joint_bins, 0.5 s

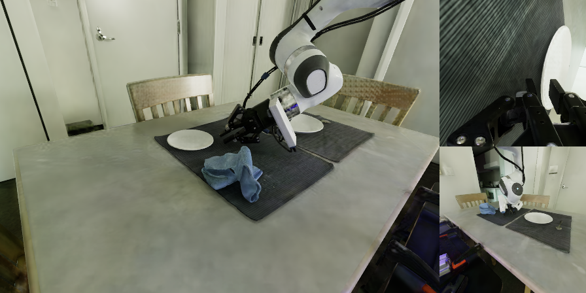R joints -36 49 35 -113 93 155 -67, 650 81 30, 52 65 -56, 35 43 83, 22. Camera 214 506 320, 65 -60 -47, -66 -75 6

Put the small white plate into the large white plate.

138 132 126 137 131 131 131 64
